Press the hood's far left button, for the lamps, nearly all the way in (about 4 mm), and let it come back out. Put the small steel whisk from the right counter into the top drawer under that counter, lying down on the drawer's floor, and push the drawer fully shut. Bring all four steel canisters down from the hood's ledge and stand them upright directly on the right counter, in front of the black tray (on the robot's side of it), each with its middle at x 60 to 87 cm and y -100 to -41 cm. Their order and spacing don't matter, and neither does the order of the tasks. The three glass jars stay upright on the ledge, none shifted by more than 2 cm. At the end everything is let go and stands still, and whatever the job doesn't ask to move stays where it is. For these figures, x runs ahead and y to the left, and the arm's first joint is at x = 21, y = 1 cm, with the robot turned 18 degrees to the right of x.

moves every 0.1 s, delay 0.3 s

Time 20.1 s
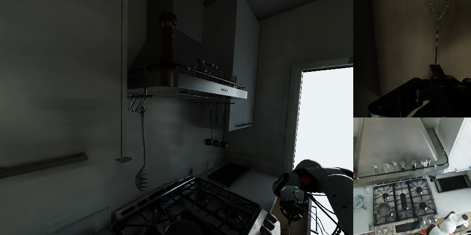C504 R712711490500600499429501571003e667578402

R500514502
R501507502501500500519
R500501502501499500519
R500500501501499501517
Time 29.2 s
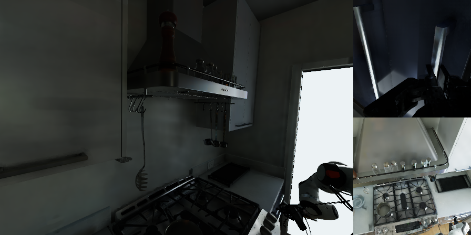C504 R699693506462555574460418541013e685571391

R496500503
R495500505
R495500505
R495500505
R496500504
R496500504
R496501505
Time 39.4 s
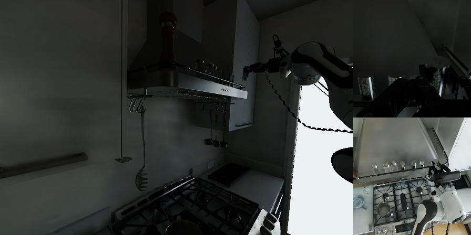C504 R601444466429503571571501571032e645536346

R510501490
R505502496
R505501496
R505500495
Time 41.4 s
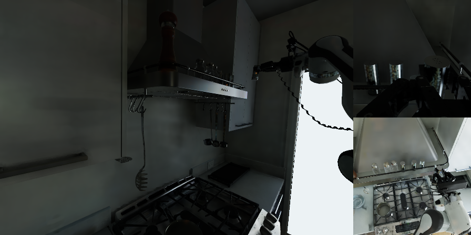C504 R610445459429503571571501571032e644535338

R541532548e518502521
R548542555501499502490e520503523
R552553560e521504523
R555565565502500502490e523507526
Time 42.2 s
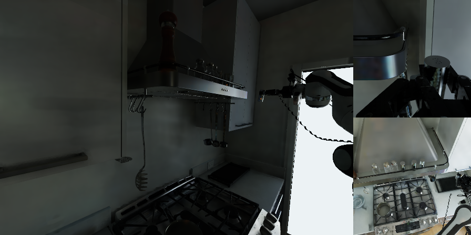C504 R648483501429500570570503571032e659539356

R547618554500504500490e523521533
R543623546500505500490e522523533
R538627537500505499490e520525531
R532629527499505498490e518527530
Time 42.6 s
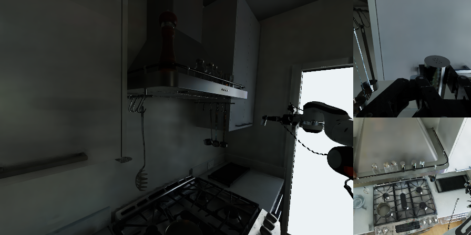C504 R672531526432499573573504568032e669547369

R525627518498505498490e516528528
R520623510497505497490e514528525
R515616503497504496490e512528523
R510604497497504496490e510527520
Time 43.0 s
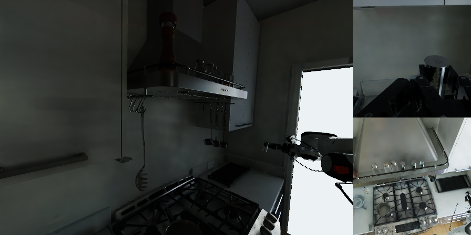C504 R687587538438502578578504562032e678558382

R507592492497504496490e507523516
R504579490497503496490e505520513
R501562491498502497490e504517511
R500544493499501497490e503513508
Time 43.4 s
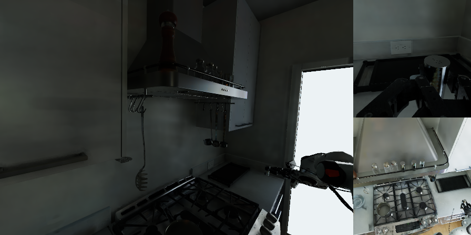C504 R693629537443509582582503557032e682568390

R499524496e501507504
R498506499e499502502
R497500501
R497500501
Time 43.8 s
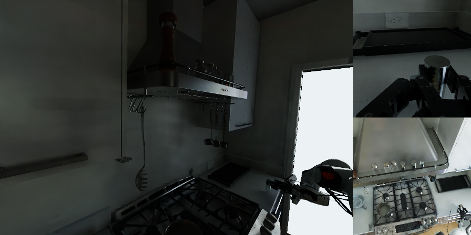C504 R694654533446513583584501554032e684574393

R498501501
R498501501
R498500501
R498500501
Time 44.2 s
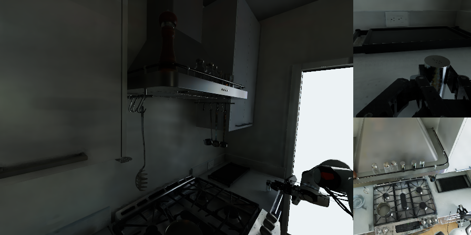C504 R694654533446514583584500555032e684575394

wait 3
R500507500
R500513500
R500512500
R500505501
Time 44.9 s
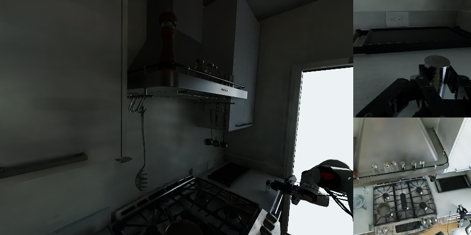C504 R694655533446514583584500555032e684575394

R500502500499500500514
R500502500499500500511
R501496498499500500511
R502489497500500499505
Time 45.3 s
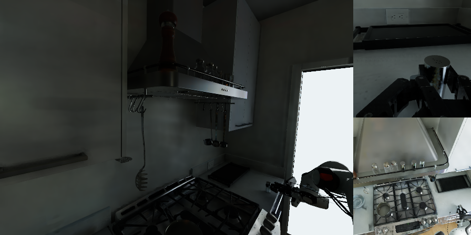C504 R694658533445513583584501555032e685577395

R502468491
R501454486
R489448480
R478454478499499500500
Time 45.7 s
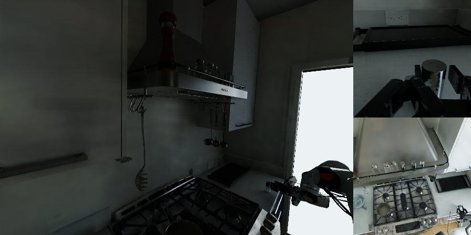C504 R695653532446513583584500555043e683572392

R471459478
R474456480499499500500
R475454479500498500500
R474456478
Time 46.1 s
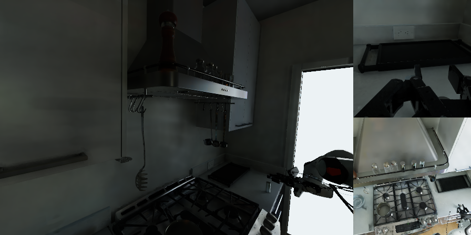C504 R689633526445514582583500556043e678560383

R474457478499498500500
R474456479
R475456479
R475457479499499499500
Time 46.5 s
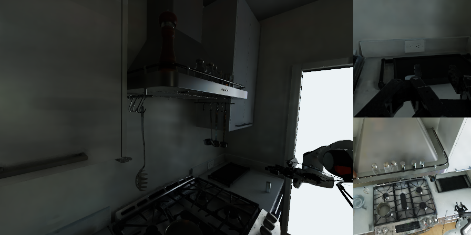C504 R677611517442513581581501558043e669547369

R474457479
R475457480499498499500
R474458479
R475458479499498500500
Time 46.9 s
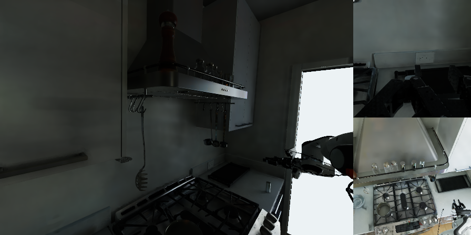C504 R668593510441513580580501559043e661540357

R475457479
R475457480499499499500
R475457480499499499500
R475457480
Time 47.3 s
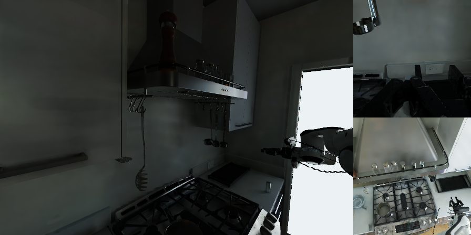C504 R657573502439513578579501562043e653536344

R477458481499499499500
R476458481499498499500
R475457481
R475457481
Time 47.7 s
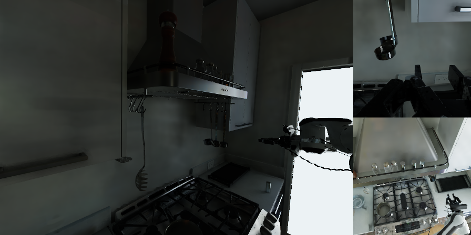C504 R645550492437513577577501563043e646535331

R475457481500499499500
R476457482
R477457483499498499500
R475456482
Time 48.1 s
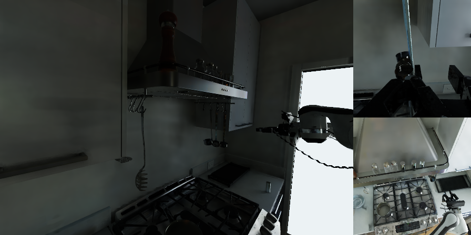C504 R635533485435513575576501565043e642536323

R475456482
R476457482499499499500
R476457482
R476456483500498499500
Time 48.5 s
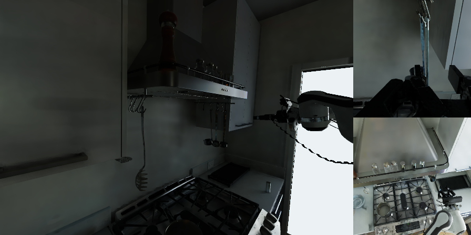C504 R625513477433513573574501567043e639537319

R475456482
R476457483499499500500
R476456483
R475456484499499499500
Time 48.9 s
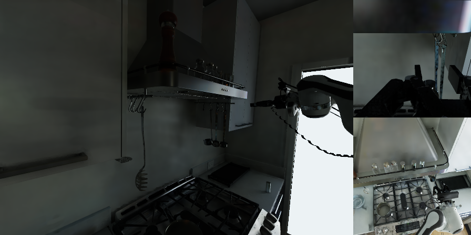C504 R613491467431513572572500569043e637537317

R473456487499498499500
R472456489
R470456492
R468456493
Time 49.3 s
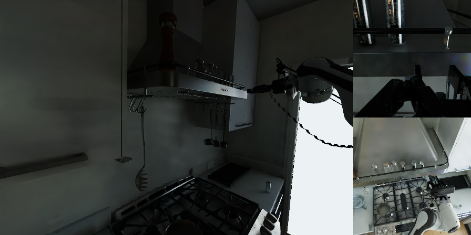C504 R602471459430513570571501571043e637537321

R481475498
R496493503
R502504504
hold
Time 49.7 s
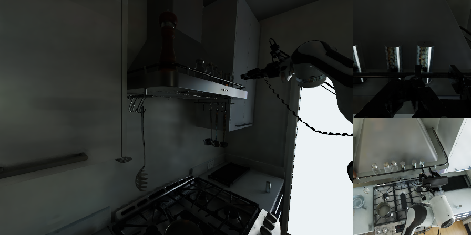C504 R591456456429514569570501571043e638536329

hold
hold
hold
hold
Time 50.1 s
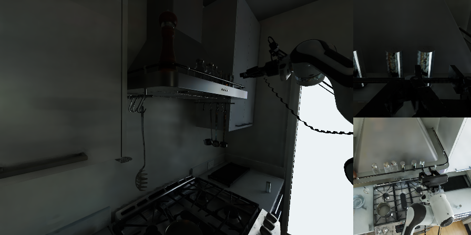C504 R591455456430514570570501571043e639536331

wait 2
R492502505
R484504510
R479505517
R479504520
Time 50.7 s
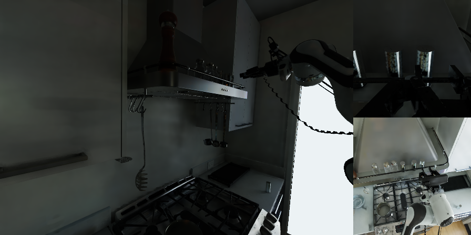C504 R591455457430514570570501571043e639536332

R483503518
R487502514
R491501510
R491500509
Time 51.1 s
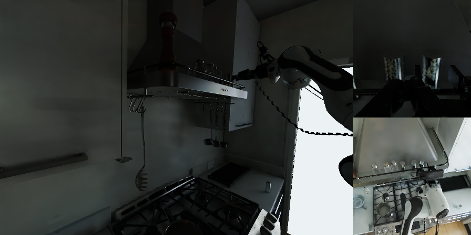C504 R582458463429514570570501571043e639536337

R495500506500500500460
R499500501500500500460
R500500499500500499460
R499501499500500499468
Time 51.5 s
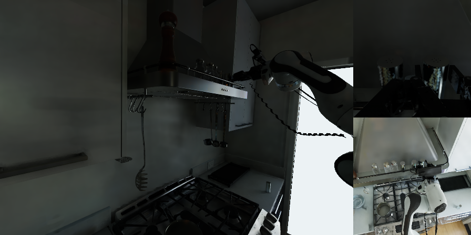C504 R578458467430514570570501571041e640536342

R500492500502500501468
R500483500503500503468
R500472500505500504490
R501468500505500505490
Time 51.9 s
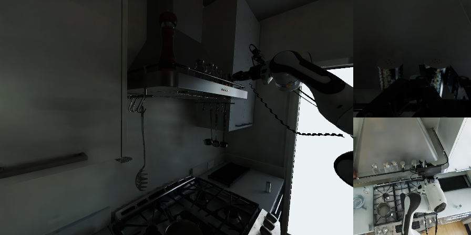C504 R578458467430513570570501571032e640536343

R511476492503500504490
R519488485
R524496477
R524500477
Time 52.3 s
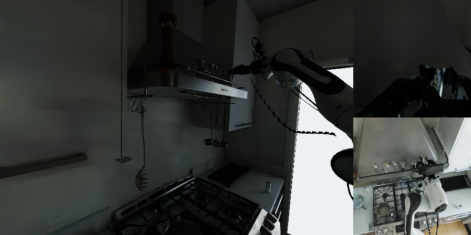C504 R580446467429504570570501571032e642537346

R527504481
R525503482
R514502488
R511501489
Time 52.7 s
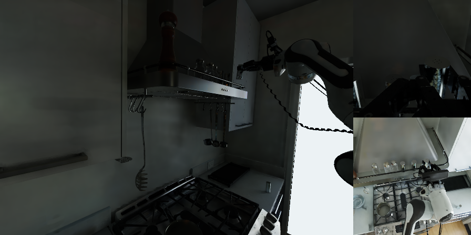C504 R589444459429504571571501571032e641536340

R511502490
R514501487
R510501489
R508501493
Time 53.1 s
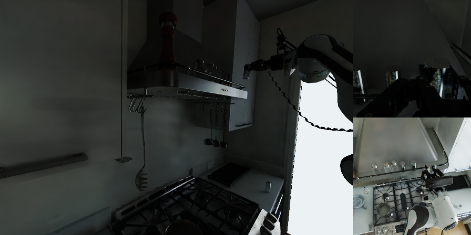C504 R596445454429504571571501571032e639536333

R507501494
R506501494
R505501494
R505501495
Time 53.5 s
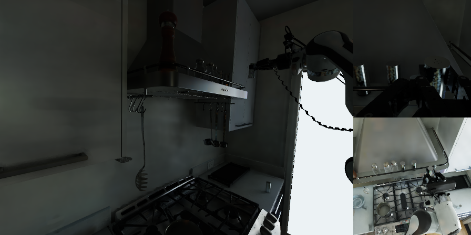C504 R601445450429504571571501571032e639536330

R505501495
R504501496
R501501497
hold
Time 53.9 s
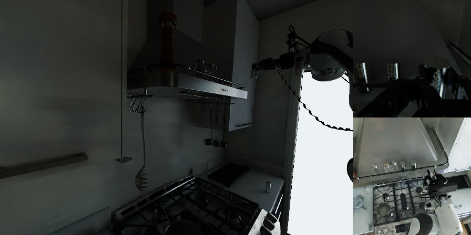C504 R603445448429504571571501571032e639536328

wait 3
R503502502e500500499
R509507511e503500502
R518515524e506499507
R526522537e510498514
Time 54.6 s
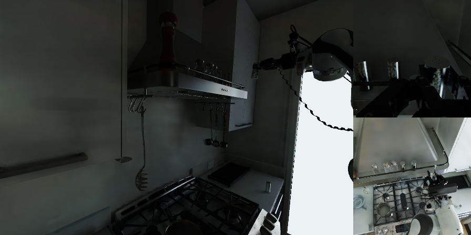C504 R604445448429504570571501571032e639536328

R534530547501498500490e513498519
R539539553e516499522
R544549559500498501490e518500525
R547558562e520501527
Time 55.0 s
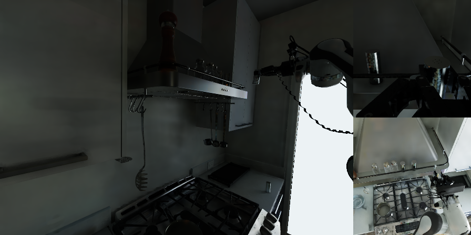C504 R612453459429504570570501571032e642536332

R549567564e521503530
R551578564e522505532
R550587562e522507533
R549596558500501501490e523510533
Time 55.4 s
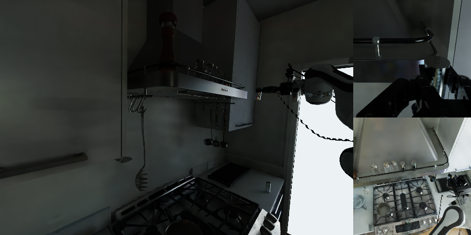C504 R635480489428504569569502572032e651536344

R546603552e523512533
R543609545501502501490e523515533
R539613539501502500490e523517533
R535617531500503499490e521520532
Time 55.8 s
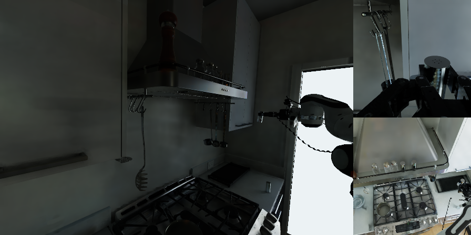C504 R654516512428504570570503572032e660539357

R531616523500503499490e520521531
R526615514500504499490e519522528
R521612507499504499490e517523526
R517604500499504498490e515523523
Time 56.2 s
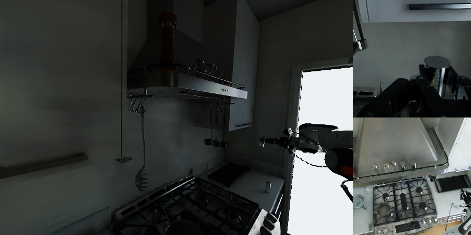C504 R673573528432505573573503568032e670548372

R513595495499503497490e513522521
R509587491499503497490e512521518
R506577489499503498490e510520516
R504563488499502498490e508517512
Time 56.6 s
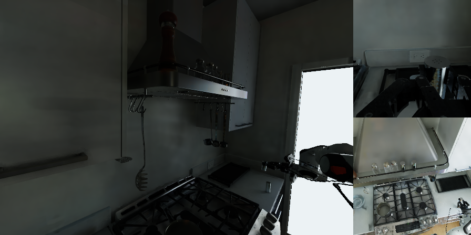C504 R680615529436508576577502564032e677557381

R502549489499501498490e506513510
R501533492499501499490e504509506
R500518496e502505503
R499505499e500502501
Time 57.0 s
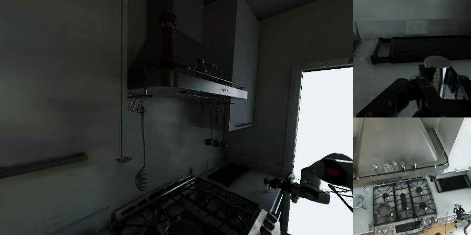C504 R682647523439513578579501561032e681565388

hold
hold
hold
hold
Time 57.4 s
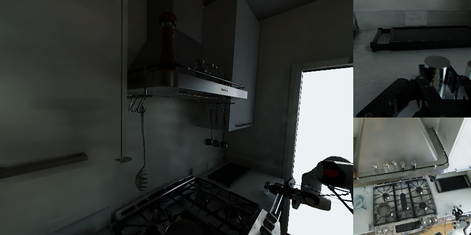C504 R683654522440514579580501560032e682567390

R500506501
R500512501
R500512501
R501506501
R501502500500500499514
R500502500500500499511
R501496499499500499511
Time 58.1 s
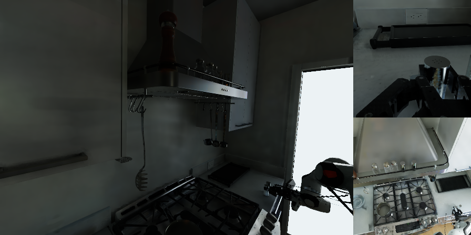C504 R682658522440513579580501561032e682569391

R502489497499500500505
R502469491
R501455486
R490449481
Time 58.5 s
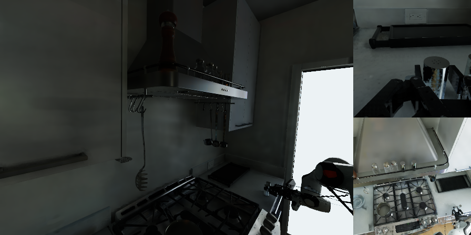C504 R683656522440514579580501560043e681566388

R479453479
R471459479499499499500
R474456480500499499500
R476454480
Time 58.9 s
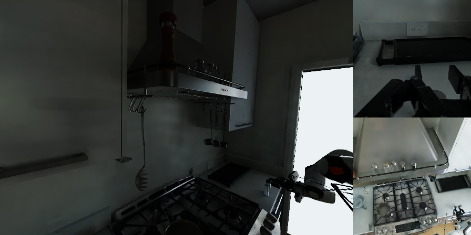C504 R681638516440513579580501561043e677556380

R475456479499499500500
R474457480
R474457480499499500500
R475457479
